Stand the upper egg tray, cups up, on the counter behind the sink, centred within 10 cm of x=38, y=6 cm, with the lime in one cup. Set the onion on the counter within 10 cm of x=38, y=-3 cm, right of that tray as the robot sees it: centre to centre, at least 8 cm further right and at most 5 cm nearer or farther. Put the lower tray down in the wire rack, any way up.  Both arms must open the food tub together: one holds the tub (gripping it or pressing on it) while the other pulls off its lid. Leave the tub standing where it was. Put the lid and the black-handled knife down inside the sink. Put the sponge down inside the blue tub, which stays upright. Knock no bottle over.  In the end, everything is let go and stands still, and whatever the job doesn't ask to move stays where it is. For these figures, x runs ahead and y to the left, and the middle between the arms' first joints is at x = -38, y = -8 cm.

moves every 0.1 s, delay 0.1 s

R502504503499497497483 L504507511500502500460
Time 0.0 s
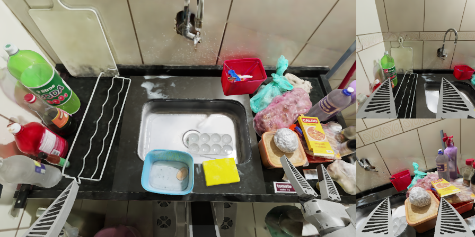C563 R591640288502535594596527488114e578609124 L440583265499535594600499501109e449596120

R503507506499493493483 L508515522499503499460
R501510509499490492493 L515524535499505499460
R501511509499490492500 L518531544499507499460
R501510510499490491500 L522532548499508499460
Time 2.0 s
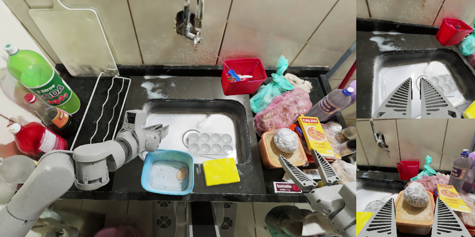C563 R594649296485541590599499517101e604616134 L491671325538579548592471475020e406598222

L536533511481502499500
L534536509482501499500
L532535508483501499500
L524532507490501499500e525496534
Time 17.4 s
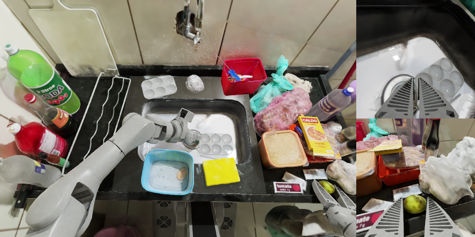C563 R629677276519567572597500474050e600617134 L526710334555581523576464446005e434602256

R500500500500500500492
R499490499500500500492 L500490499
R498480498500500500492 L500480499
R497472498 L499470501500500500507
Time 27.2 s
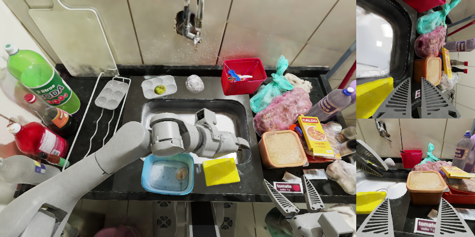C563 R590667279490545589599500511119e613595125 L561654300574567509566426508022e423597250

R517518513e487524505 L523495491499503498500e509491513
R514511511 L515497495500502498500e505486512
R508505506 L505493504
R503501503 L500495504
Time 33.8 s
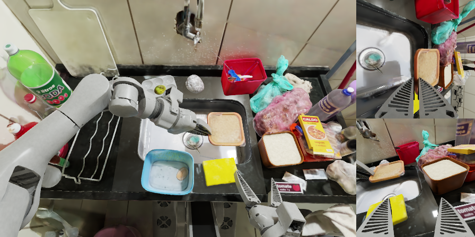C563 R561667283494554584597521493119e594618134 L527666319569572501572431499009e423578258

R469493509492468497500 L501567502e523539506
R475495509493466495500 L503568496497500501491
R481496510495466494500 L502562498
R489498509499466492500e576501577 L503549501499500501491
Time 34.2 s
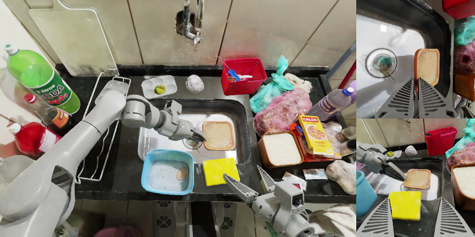C563 R550666286458564565590518541119e611628159 L526694322568574500574432500009e434590261

R496499507501466490500e591470566 L503541499
R498502504501466489500 L502531500
R500503504501466489500 L501525500
R502502505502467489500 L501520499
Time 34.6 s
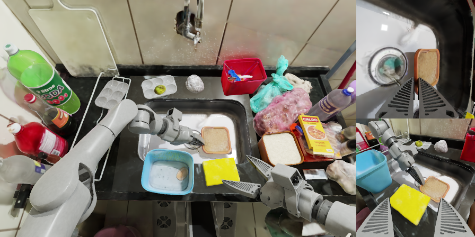C563 R547666287441568544566509575119e634620182 L527705322568574500574432501009e441594264

R503502505502467489500 L501518499
R504501508502467489500 L500511500
R507496515503468489500 L500504500
R507489521505470490500e490503557 L498501500
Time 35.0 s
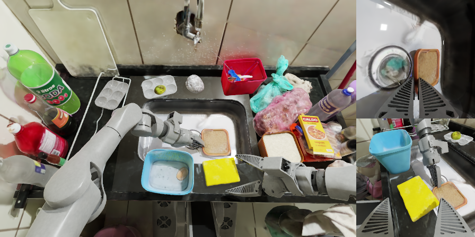C563 R547672284438578510522504598119e644606206 L527709322568573500573432501009e445595265

R504486523505470492500e481513555 L498502500
R497484520504477495500 L498501500
R496485519504483497500 L498501499
R497492510502489498500 L498501499
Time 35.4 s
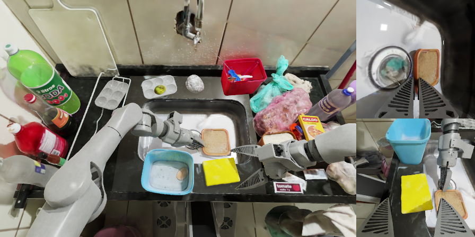C563 R548670287444582495492501600119e640607220 L527709322568574500574432500009e445594265

R497494507501493499500e498491517 Le503496503
R498497503501496499500e502490509 Le503496503
R501493508 L500497504
R501497504
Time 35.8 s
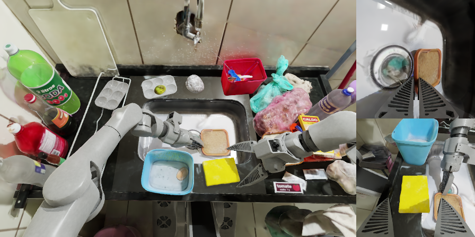C563 R547668289445583492485500599119e639606225 L527709323568574500574432500009e446594266

L500503497
L500502497
hold
hold
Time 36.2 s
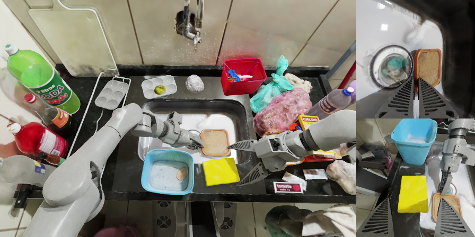C563 R547668289445583492485500599119e639605226 L527710322567574500574433500009e446594266

hold
hold
R495507499 L500500501500500501521
R490514498 L500500500500500501521
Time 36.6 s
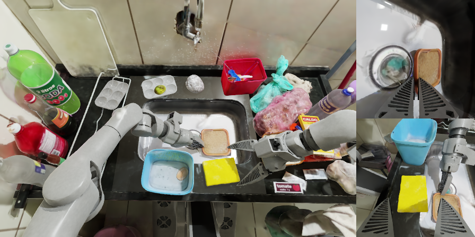C563 R546669289445583492485500599119e639606226 L527710322567574500574433501011e445593265

R488519498 L492490500500500500518
R488520498e497502503 L483482500
R489517498e499499504 L472474501
R491508503 L467468502501500501500
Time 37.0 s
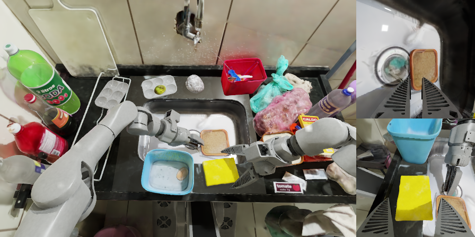C563 R541677288445583492486500599119e637608226 L520702322567574500574433500028e434590261

R492508501 L458464510513496501500
R492510499 L451462515523492501500
R495507499 L441463514528488502500e419488422
R498503499e502495502 L436462513529487502500e435483419
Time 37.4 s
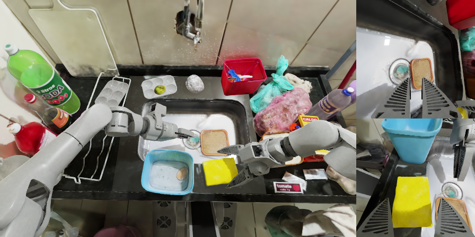C563 R539679288445583492485500599119e636608227 L507686330567570524574433490028e416585247

Re504492503 L436467510528488502500e454478427
R501497504 L441472507526489502500
R500498503 L443471510526489502500
L444467512526489502500
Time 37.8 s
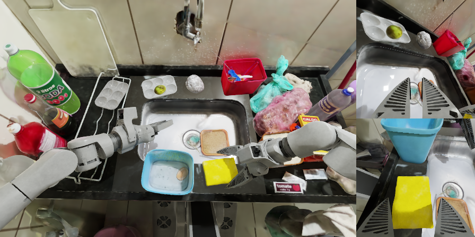C563 R539680289445583492486500599119e637607228 L481666339558549565578443474028e399578221

L446468510526489502500
L449480500524489501500
Re503493502 L446492483525488503500e499518473
Re504492502 L441494474527487505500e500525474
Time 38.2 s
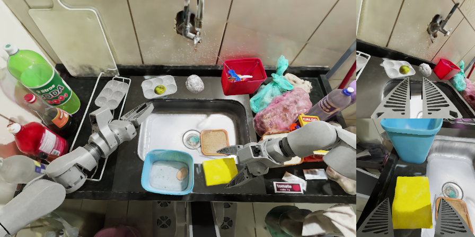C563 R539681287445583491485501599119e637607228 L466652343549526583582454466028e398577211

R501496505 L444501454522488510500e500514474
L449508443514489514500
L458518434509490516500
L462526426508490516500
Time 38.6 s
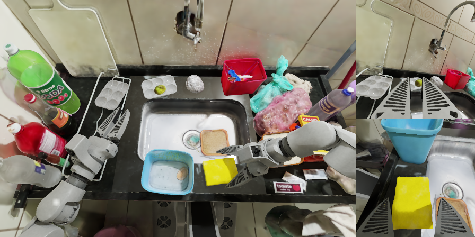C563 R539680288445583492485500599119e638605228 L446649323532506595594482470028e397582200

L466526427507491514500
L465516437508491513500e501526442
L464513440509490513500e506531426
L457523433507488513500
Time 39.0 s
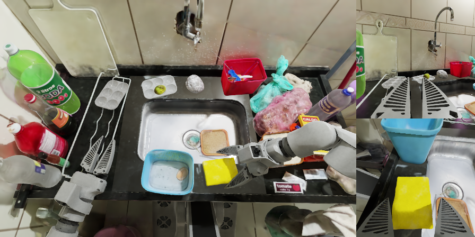C563 R539680288445583492485500599119e638605229 L437653301524499597597503476028e399589185

Re503494502 L460515437509489512500
Re503494502 L460510441510489513500e528533438
R501497504 L457511444510489513500e536538445
L454514444511488513500
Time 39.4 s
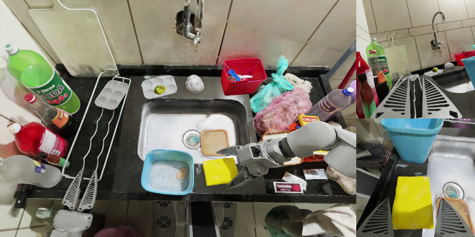C563 R539679289445583493486499599119e638604229 L423658277514488598596525489028e407601161

R500502498 L460513457505486516500
R500501498 L465511471498483517500
L470513475491482518500
L475513477488481519500
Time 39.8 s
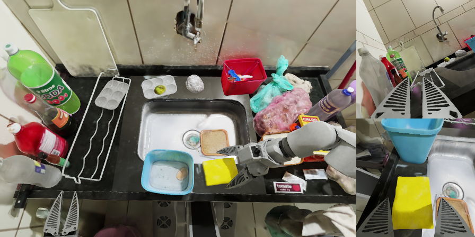C563 R539680288445583492485500599119e638604229 L408662263496491600584553508028e423604141

L475512479487480520500
L474511480487480521500
L472509481488480521500
L471508482488480521500e546499476
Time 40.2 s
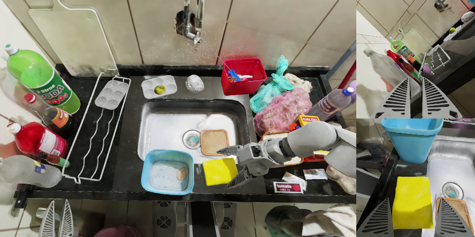C563 R539680288445583492485500599119e638604229 L401667258474503597564575515028e436600128

L469508484488480521500e546506484
L468508484489480521500
L470507486489481521500
L470506487489481521500
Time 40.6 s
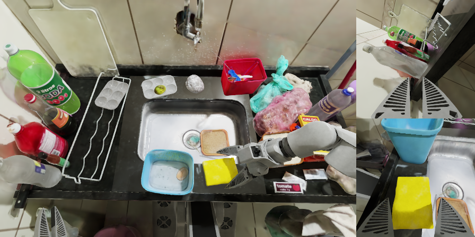C563 R539680288445583492485500599119e639603229 L390672253449508586534593512028e451603123

Re502495502 L472504488491482519500
Re502495502 L476503489492484517500
R501498504 L481503491493487514500
L484503492495489511500e501518514
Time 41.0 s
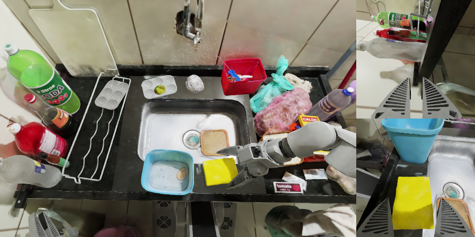C563 R539679288445583492485499599119e639602229 L380675248430503571507600503028e460613128

L489502494497493508500e494512510
L492500497497496506500
L496499499499498503500
L498499499
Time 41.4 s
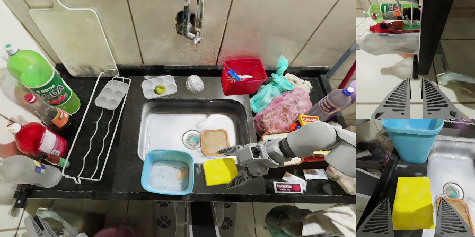C563 R539680288445583492485500599119e639602229 L378675248426500567501600501028e460616130

L499499498
L499499498
L499499498
L499499498
hold
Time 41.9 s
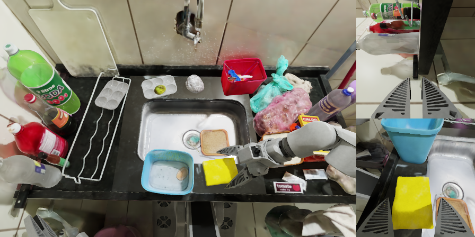C563 R539680288445583492485500599119e639602229 L378675247426500567501600501028e460617131

hold
hold
R500500500500500500460 L493499506500500500521
R500500500500500500460 L487499512500500500521
R500500500500500500480 L483499517500500500512
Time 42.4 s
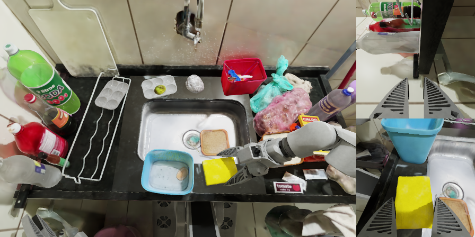C563 R539680288445583492485500599085e639602229 L374675250426500567501600501047e458618132

R500500500500500500495 L482500518
R500488501500500500494 L482499518
R500477501500500500494 L482499518e482507511
R501470503500500500505 L485499515e484505510
